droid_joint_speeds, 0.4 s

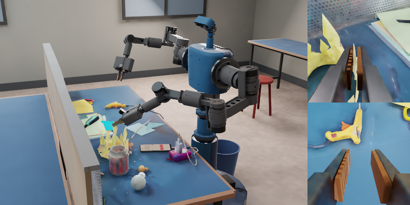R joints 10 -5 -90 108 78 -41, 387 -536 172, 38 28 -88, 60 -80 0, 19. L joints 6 67 -83 146 -46 123, 584 115 131, 81 -31 -50, -40 -91 -7, 4. Camera 950 1675 828, -32 -88 -34, -94 35 0

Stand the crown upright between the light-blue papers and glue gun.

[0.00, 0.00, 0.00, 0.00, 0.00, 0.00, 0.70, -0.32, -0.02, -0.04, -0.38, -0.12, 0.15, 0.96]
